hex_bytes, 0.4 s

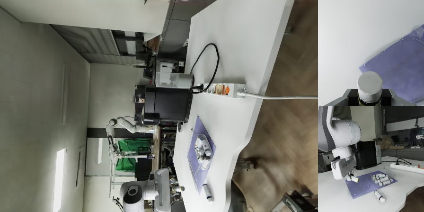R -886 198 -127, 15 99 4, -14 -1 99, 23. Camera 315, -93 11 34, 12 99 0

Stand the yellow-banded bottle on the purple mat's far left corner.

917A517F8810BAE7FAC50
